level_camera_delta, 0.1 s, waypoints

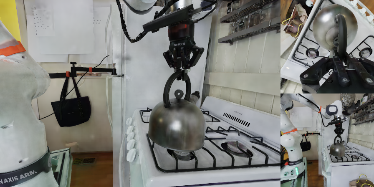R 140 10 421, 15 98 13, -64 0 77, 17. Camera 290, 0 17 99, 100 -3 0

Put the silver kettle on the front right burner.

R507511504503498497483
